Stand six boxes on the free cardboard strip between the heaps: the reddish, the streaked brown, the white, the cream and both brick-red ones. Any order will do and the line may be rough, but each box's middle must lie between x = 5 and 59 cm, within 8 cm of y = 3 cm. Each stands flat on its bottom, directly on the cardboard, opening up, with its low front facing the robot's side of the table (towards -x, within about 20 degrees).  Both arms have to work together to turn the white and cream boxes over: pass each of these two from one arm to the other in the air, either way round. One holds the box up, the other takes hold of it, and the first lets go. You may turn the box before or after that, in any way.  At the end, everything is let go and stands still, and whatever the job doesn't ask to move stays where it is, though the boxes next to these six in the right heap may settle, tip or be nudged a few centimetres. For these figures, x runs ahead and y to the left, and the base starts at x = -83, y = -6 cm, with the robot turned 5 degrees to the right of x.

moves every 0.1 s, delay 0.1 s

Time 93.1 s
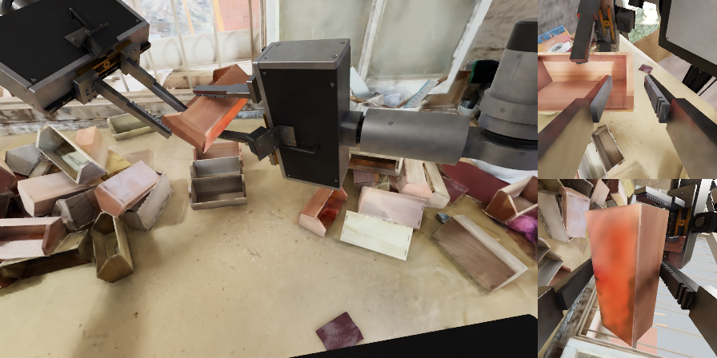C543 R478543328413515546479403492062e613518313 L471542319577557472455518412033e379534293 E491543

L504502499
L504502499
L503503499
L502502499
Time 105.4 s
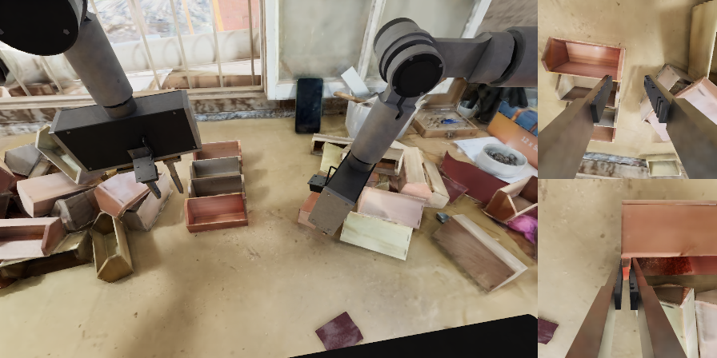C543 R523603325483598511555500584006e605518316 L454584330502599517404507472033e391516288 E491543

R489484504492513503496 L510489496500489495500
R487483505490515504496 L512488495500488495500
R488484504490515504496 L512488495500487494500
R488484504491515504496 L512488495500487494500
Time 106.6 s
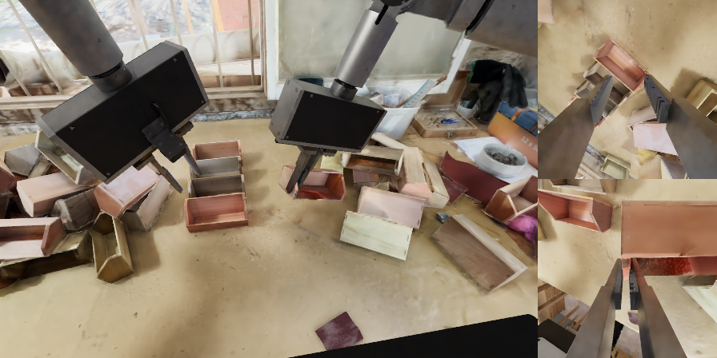C543 R507582331464593488589538525006e600519317 L468570324516596522439527426033e392507282 E491543

R488483505491515504496 L511488495501488494500
R487483505491514504496 L511488495500488494500
R487483505490514504496 L512487495500488494500
R487483505490515504496 L512487495500488494500
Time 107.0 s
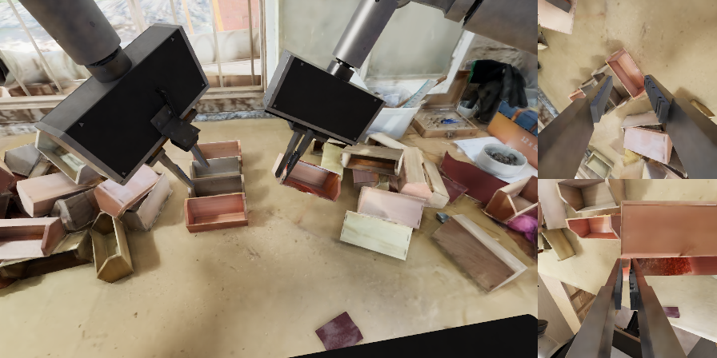C543 R502575333456588483589545499006e599519317 L473565322521594525456532416033e393503279 E491543

R488483505491515504496 L512488495500488494500
R488483506491515504496 L511489495500488495500
R487483506490515504496 L512488495501487495500
R487483505490514504496 L512487495501487494500
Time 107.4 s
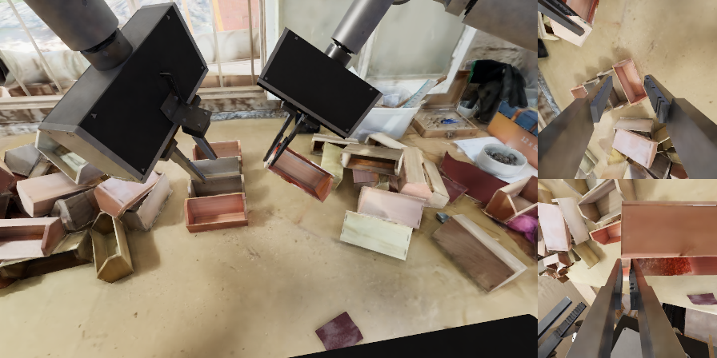C543 R497568336447583482583548472006e598519317 L478559319524592530476535410033e394499275 E491543

R487483505491514504496 L511488495500488494500
R488483506491515504496 L511488495500488494500
R488483506491515504496 L512488495500488494500
R487483506491515504496 L512488495501488495500
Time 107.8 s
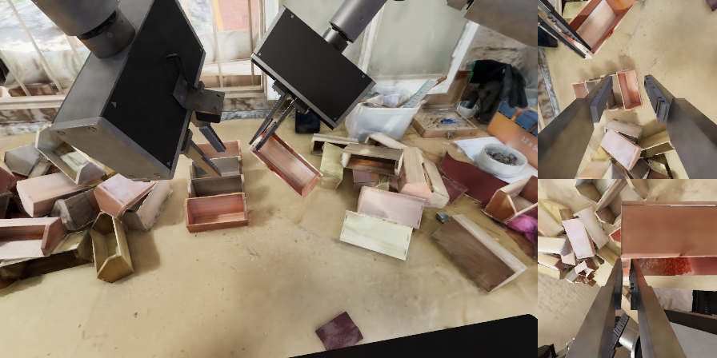C543 R492561338438577484571547448006e598519317 L483555317526590534496536407033e397495270 E491543

R487483505490515504496 L512488495501487495500
R488482505490515504496 L511487495500487494500
R488482506491515504496 L511488495500488494500
R488483506491514504496 L512488495500488494500
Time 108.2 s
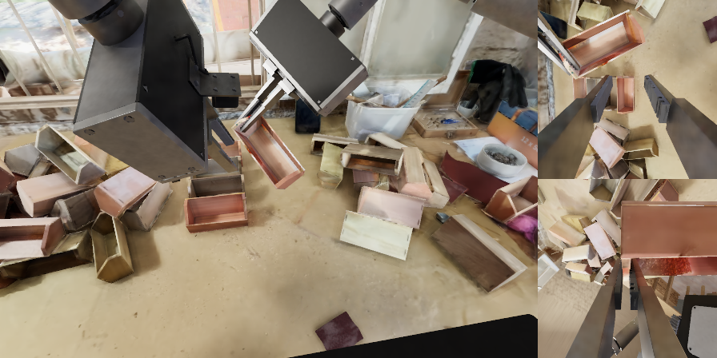C543 R486553340430570488554541426006e599517316 L488550315527588539517536408033e401490265 E491543

R488483506491514504496 L512488495500488494500
R490486505493512503496 L509490496501490496500
R492488504494510503496 L507492496501492497500
R496493502497505502496 L504495498500496498500
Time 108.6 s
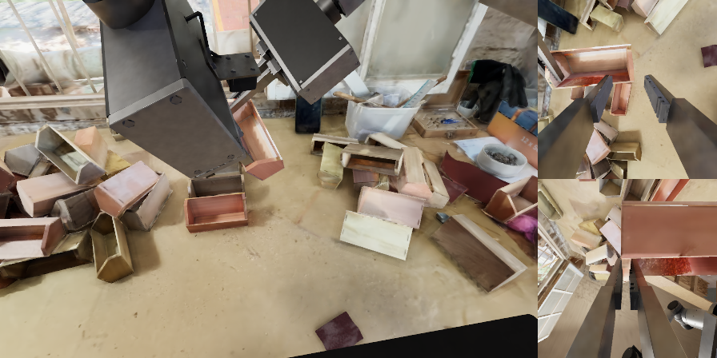C543 R482547342425565494537534413006e599515315 L492546313526586544534534412033e404487261 E491543

R499498500 L501498500
hold
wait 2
L502510505500499501500
L504519510501499502500
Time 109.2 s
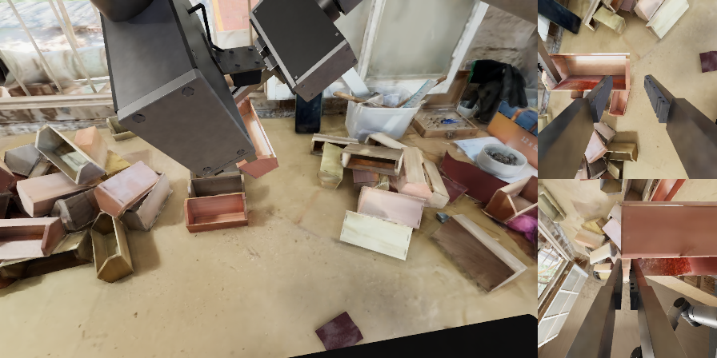C543 R481547342424565494536534413006e599515315 L493548314526586544535534413033e406487261 E491543

L503515508
L502512506
L503512506
L503512506
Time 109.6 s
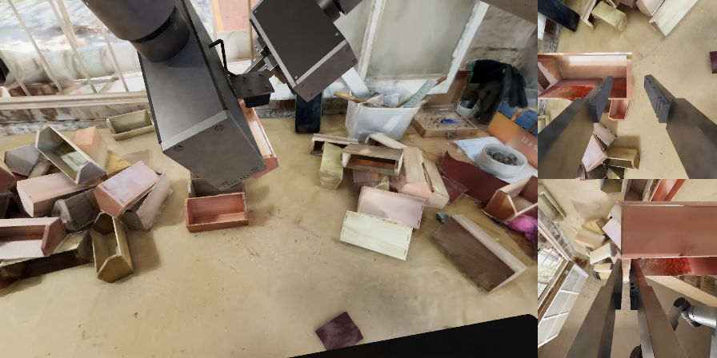C543 R481547343424565494536534413006e599515315 L494554317525586545535535413033e407488263 E491543

L502508505
L502506504
L502506503
L502505503
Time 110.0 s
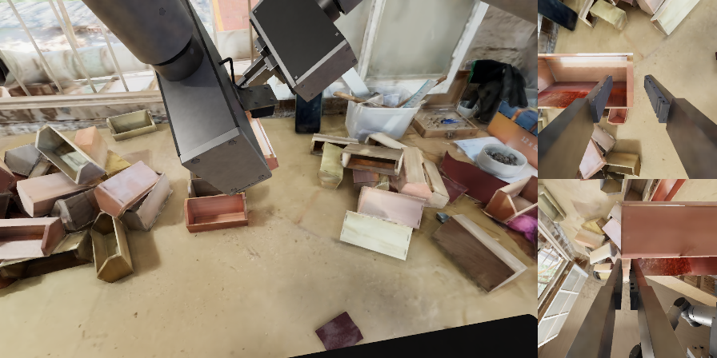C543 R481547343424565494536534413006e599515315 L495556319525586545535535413033e408489264 E491543

L501504503
L501504502
L501504502
L501504502
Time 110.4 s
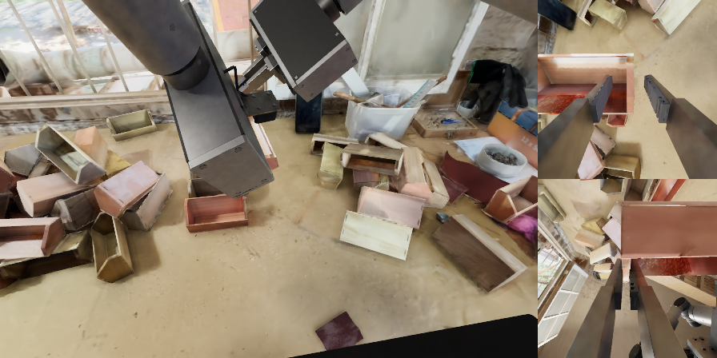C543 R481547343424565494536534413006e599515315 L495558320525586545535535413033e409490265 E491543

L501503502
L501501501500500501466
L500500500500500501466
L500500500500499500477
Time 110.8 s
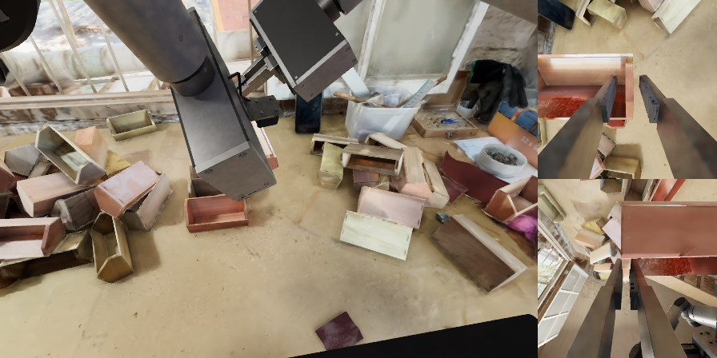C543 R481547343424565494536534413006e599515315 L495559320524586545535535413010e410490265 E491543

L500500500500500500490
L500500500500500500494
L500499500500500500495
L500499500500500500495
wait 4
R500500500500500500529
R499500500500500500529
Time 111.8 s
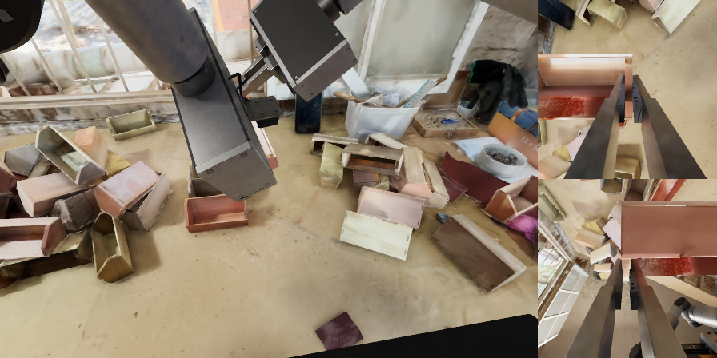C543 R481547343424565494536534413013e599515315 L495559320524586545535535413006e410490265 E491543

R500499500500500500521
R500499500500500500508
hold
hold
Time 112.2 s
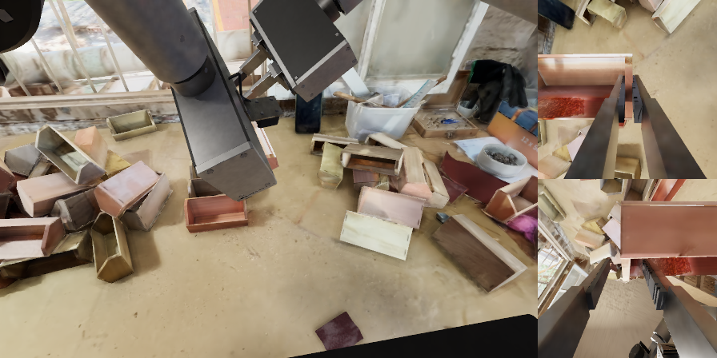C543 R482547342425565494536534413034e600514314 L495559320524586545535535413006e410490265 E491543

hold
R509492501
R519483502
R524478503
R526477502
R515487501
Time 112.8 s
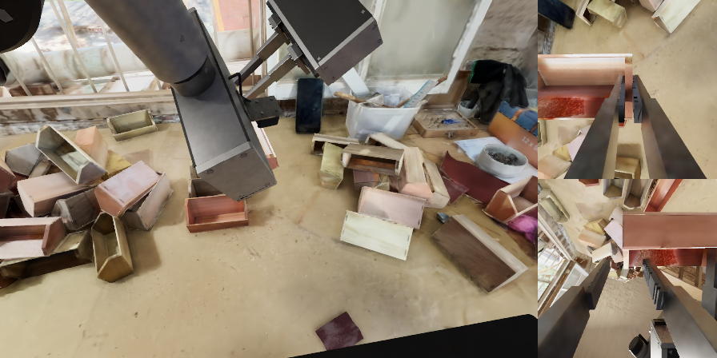C543 R491540343425566494536534413034e603513313 L495559320524586545535535413006e410490265 E491543

R504495501
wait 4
L499501500e499500501
L497503500500503502495e498501502
L495506500500506505495e498502504
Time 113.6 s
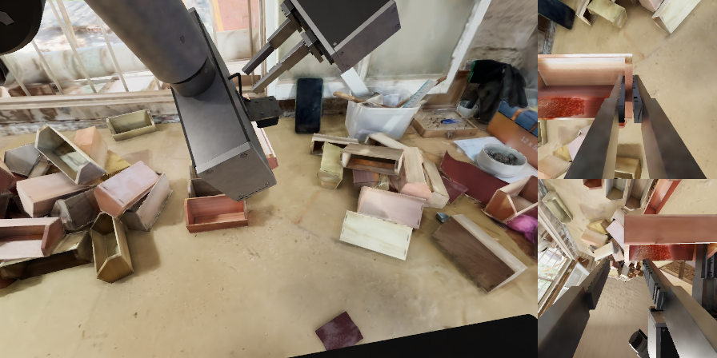C543 R492538344425565495536534413034e605512312 L495560320524586544533536413006e409490266 E491543

L492509500500509506495e497504507
L490512500500512508495e494506509
L487514500500514510495e494507511
L485517499500516511495e493509512
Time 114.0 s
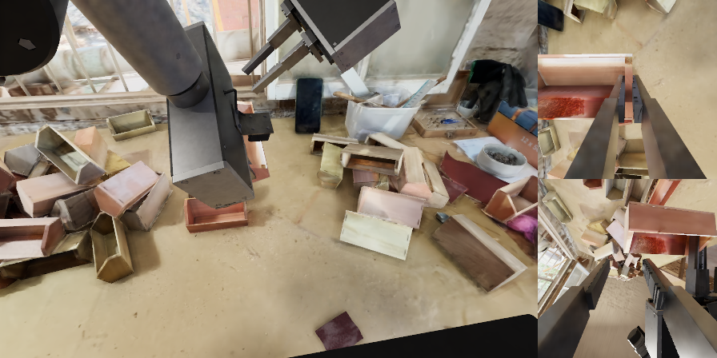C543 R492538344425565495536534413034e605512312 L490565320520589541513539409006e408493269 E491543

L484519498500519512495e492510513
L483520498499521512495e491511514
L482520498499522513495e491512514
L481521498499523513495e491514514
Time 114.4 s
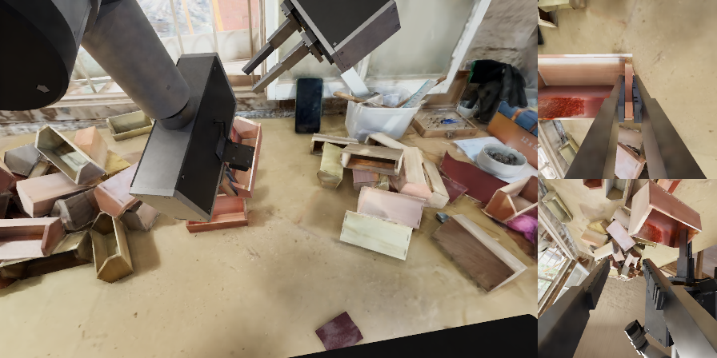C543 R492538344425565495536534413034e605512312 L483574320515592535476538411006e404497275 E491543

L481522497498524513495e491515515
L480522496498524513495e491515514
L480522496498525512495e490516514
L481521496497525511495e490516513
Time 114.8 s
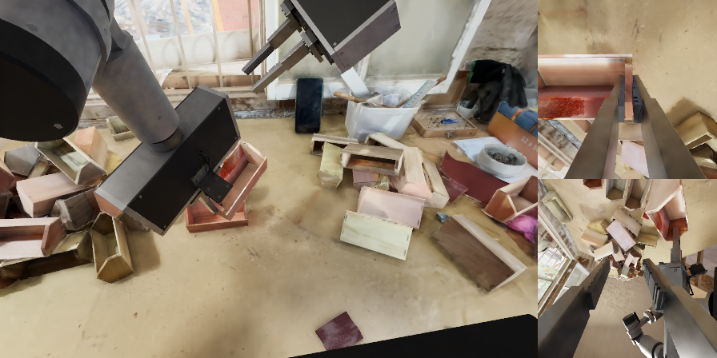C543 R492538344424565495536534413034e605512312 L474584318508596528434526429006e400505281 E491543

L482520495497525511495e491516512
L483519495497524510495e492516512
L483518495497523509495e492516511
L484517495497521508495e492515509
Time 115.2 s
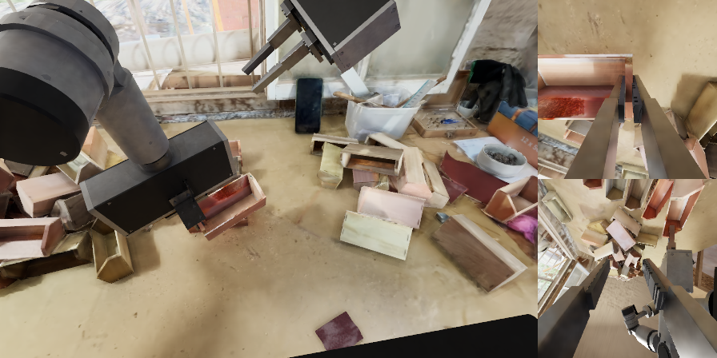C543 R492538344424565495536534413034e605512312 L467591316503597523412513454006e397510285 E491543

L486515496497519507495e494513508
L488513496497517506495e495512507
L490511496497515505495e495510506
L492509497498512504495e496508505
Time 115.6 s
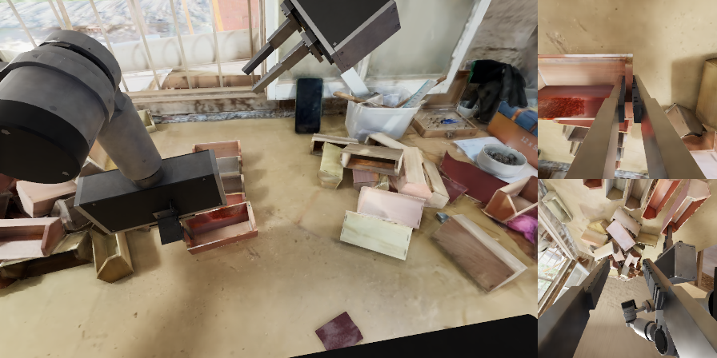C543 R492538344424565495536534413034e605512312 L462597314499598519402503479006e395515288 E491543

L495506498499508503495e497506503
L497503499499505501495e498503502
Le499501500
hold
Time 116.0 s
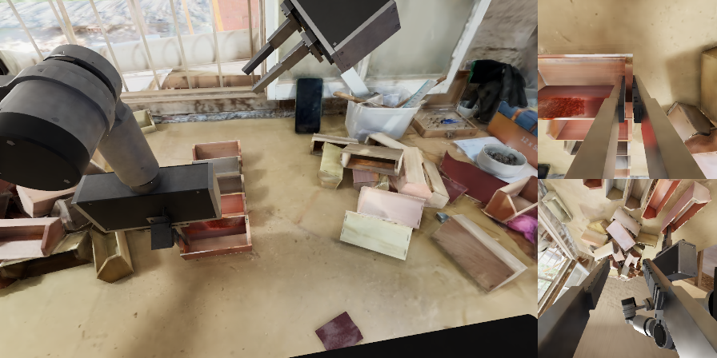C543 R492538344424565495536534413034e605512312 L460599314498598518401501487006e394518290 E491543

hold
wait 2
L499507505
L498515512499500501495
L498514508
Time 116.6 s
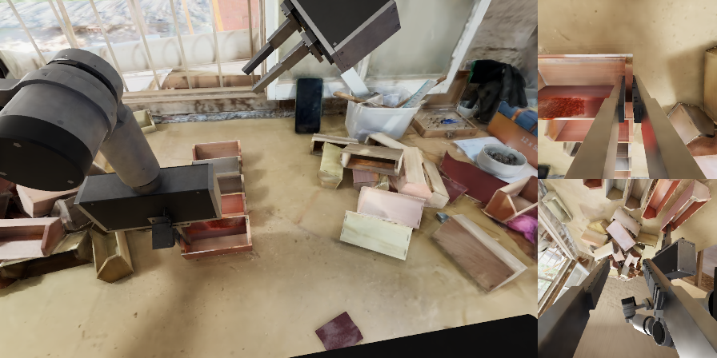C543 R492538344424565495536534413034e605512312 L460602316498599517401500487006e393519290 E491543

L500509502
L501504500500500500520
L500501500500500500520
L500500500500500500514
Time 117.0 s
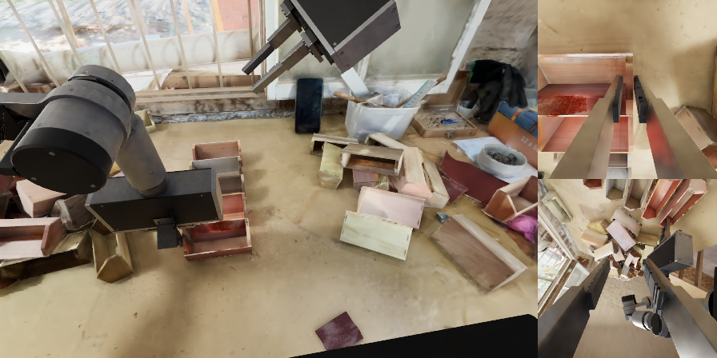C543 R492538344424565495536534413034e605512312 L460604317498599517401500487024e394521291 E491543

hold
hold
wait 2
L500492499
L500485498
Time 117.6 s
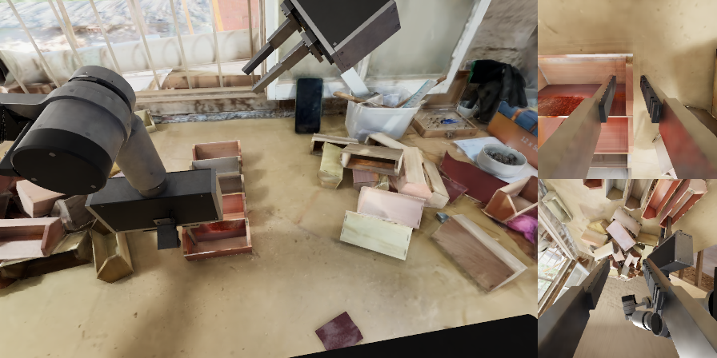C543 R492538344424565495536534413034e605512312 L460603316498599516401500486025e394519290 E491543

L500472496
L501462494
L492459495500500500508
L482461496500500500508
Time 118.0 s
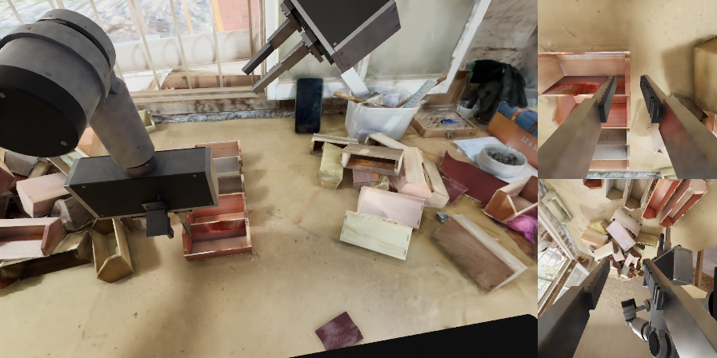C543 R492538344424565495536534413034e605512312 L459590314497599516401499487030e393515288 E491543

L488477499
L497494500
hold
hold
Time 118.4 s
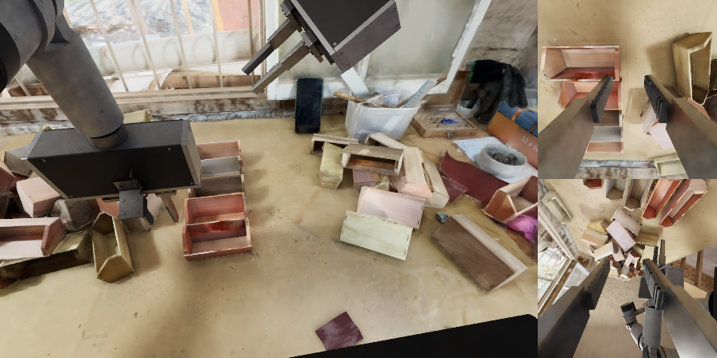C543 R492538344424565495536534413034e605512312 L456584315498599517401500486033e390512285 E491543

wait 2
R501501499501499499500e499499500
R502506496503497498500e499499500
R503512493506493496500e499499500
R505518490509490494500e499499500
R508523487512487493500e500500500
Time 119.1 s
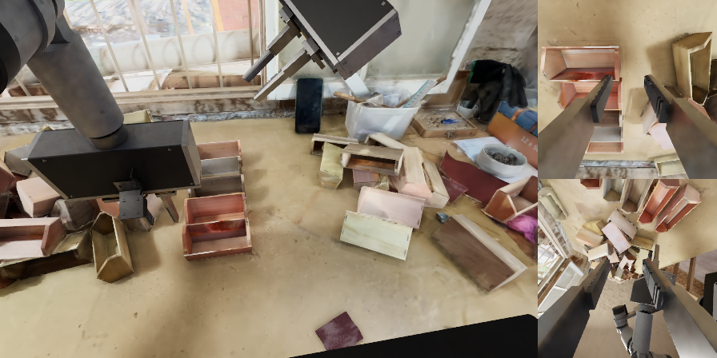C543 R493543341429570493546539420034e604512312 L456584315498599517401500486033e390512285 E491543

R511527486514483492500e500500500
R514531485515480490500e499499500
R517534484516478489500e499499500
R519535483517475489500e500500500
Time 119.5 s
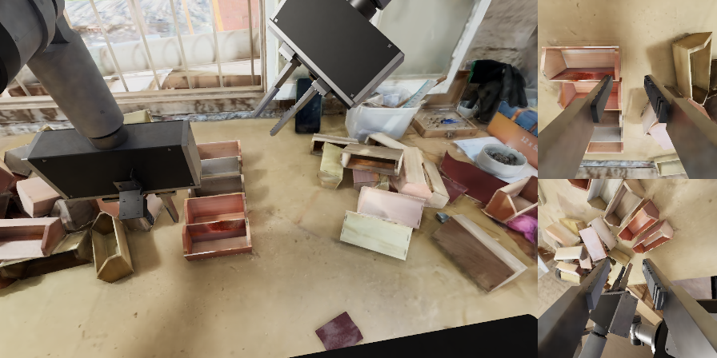C543 R499556334442581491572546448034e604512312 L456584315498599517401500486033e390512285 E491543

R522535484518473488500e500500500
R525535485518471487500e499500500
R527533487516470487500e500500500
R530532488515469487500e500499500
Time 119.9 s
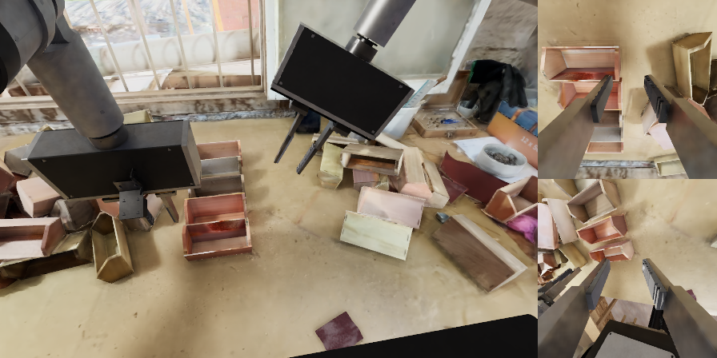C543 R511573327465593494593536504034e604512312 L456584315498599517401500486033e390512285 E491543

R531530490515468487500e501499500
R532527492514468487500e500500500
R531524494512469487500e500500500
R530522496510470487500e499500500
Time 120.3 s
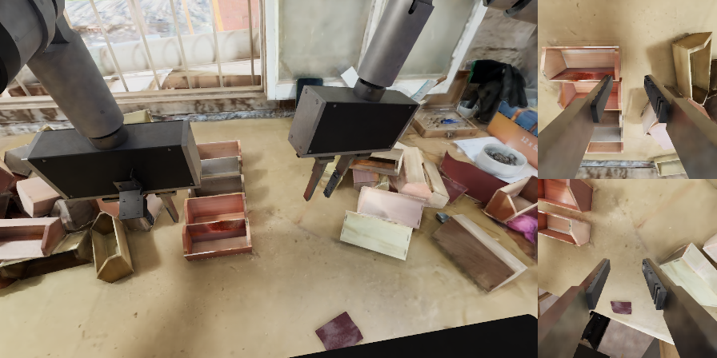C543 R522583324483599500587515548034e604512312 L456584315498599517401500486033e390512285 E491543

R529519498509471487500e499500500
R528515499508473488500e500499500
R525512500507475489500e500499500
R521509501505478490500e499500500
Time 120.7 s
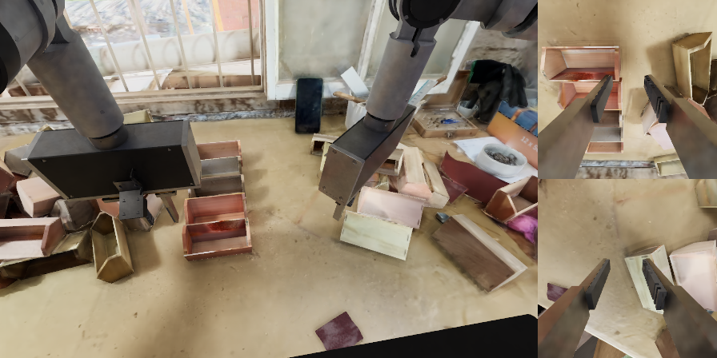C543 R534590323499600509560493580034e603512312 L456584315498599517401500486033e390512285 E491543

R518507502504482491500e499500500
R515505502503486493500e500500500
R510504501502490495500e500500500
R505502501501494497500e500499500
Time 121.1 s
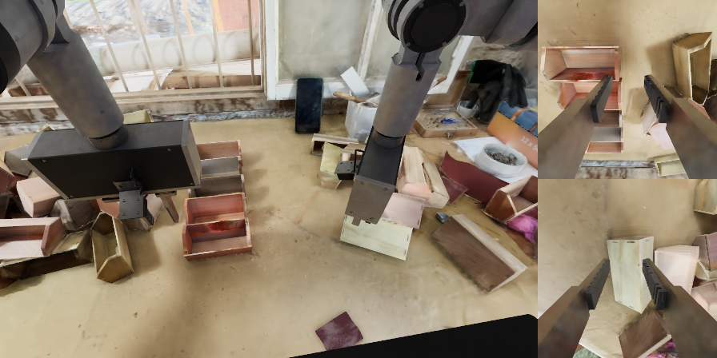C543 R540592324508599514540484590034e603512312 L456584314498599517401500486033e390512285 E491543

R502500500e500499500
hold
hold
hold
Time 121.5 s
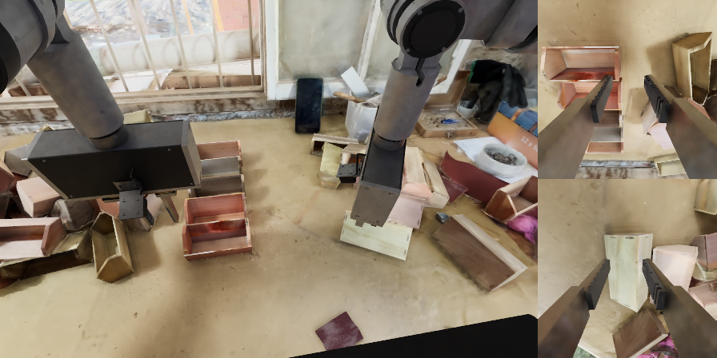C543 R541593324508599514538484591034e603512312 L456584314498599517401500486033e390512285 E491543

hold
R502503500501499500540
R503507500501499500540
R502510501500499500539
R502513501500499500526
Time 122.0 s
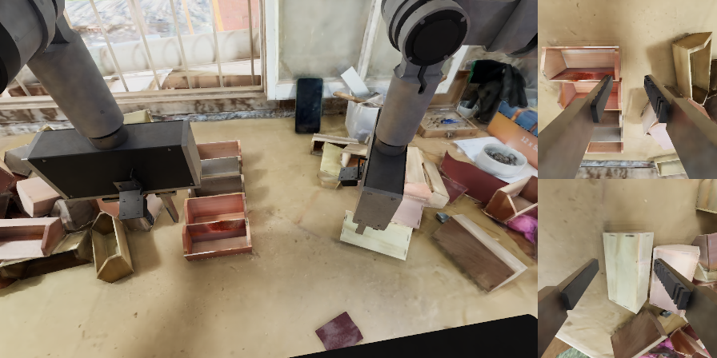C543 R542595324509598515537483591070e604513312 L456584314498599517401500486033e390512285 E491543

R502514501500500500513
R501508501
R501508501
R501511502
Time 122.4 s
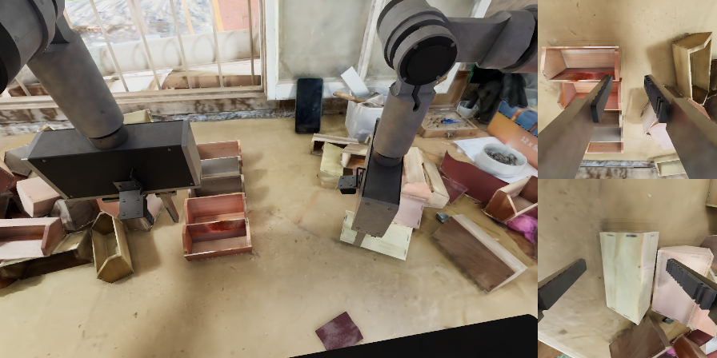C543 R542600324509598515536483592083e604515314 L456584314498599517401500486033e390512285 E491543

R502513502
R502512502
R501512502
R501513502
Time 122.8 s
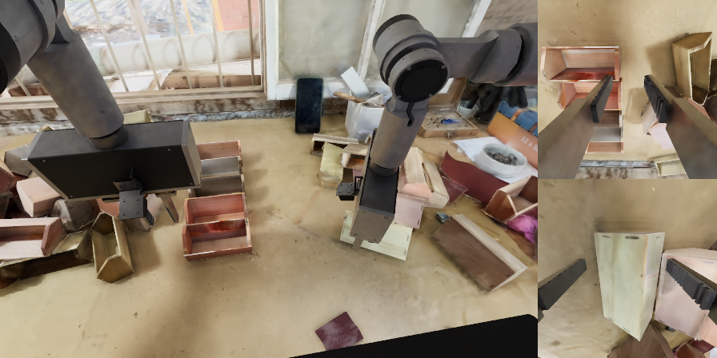C543 R543605325509598515536483592083e605517315 L456584314498599517401500486033e390512285 E491543

R502514501
R501509501
R500502500500499500460
R500499500500499500460
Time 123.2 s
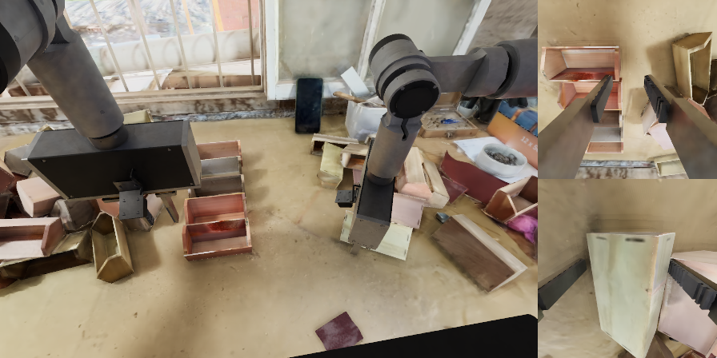C543 R543609326509598515536483592073e605519316 L456584314498599517401500486033e390512285 E491543

R500500500500500500460
R500500500500500500460
R500499500500500500460
R500499500500500500460
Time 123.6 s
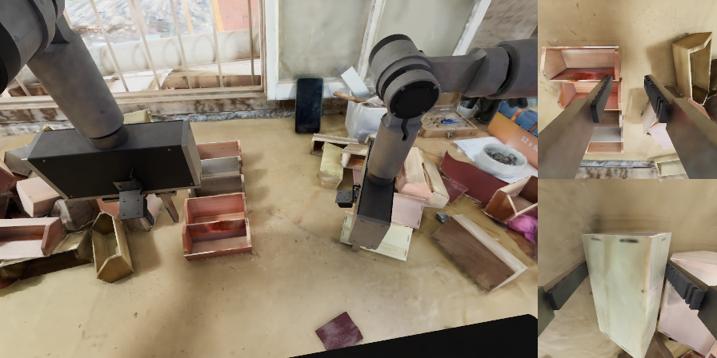C543 R543609326509598515536483592071e605519316 L456584314498599517401500486033e390512285 E491543

R500495500 L501496500500498496500
R500490500 L502493501501496493500
R500483500 L502490502502494488500
R500478500 L503487503502493485500
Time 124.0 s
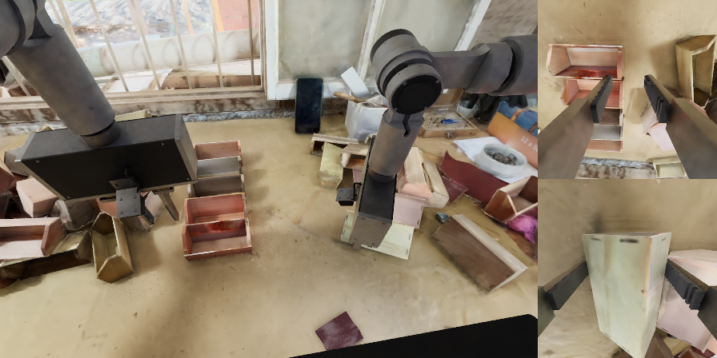C543 R544606325509598515536483592071e606518315 L456582315507598518402510482033e384513284 E491543

R487473502499500508490 L503481504502492484500
R474471503498500516490 L504477505503492484500
R470470503497500519490 L504476505503492484500
R470471503497499519490 L504476505502492484500
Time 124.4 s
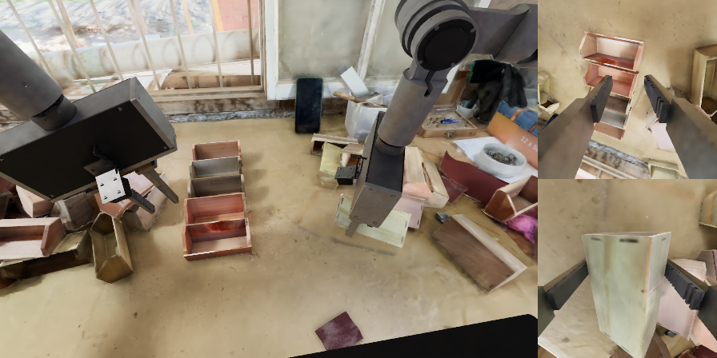C543 R533592327487598512538493592071e613517313 L458572317530592524412536470033e371516279 E491543

R471470504498499520490 L504475505502492484500
R471470503498499520490 L504475505503492484500
R470470503497500519490 L504475506503492484500
R470470503497500519490 L504475506503492484500
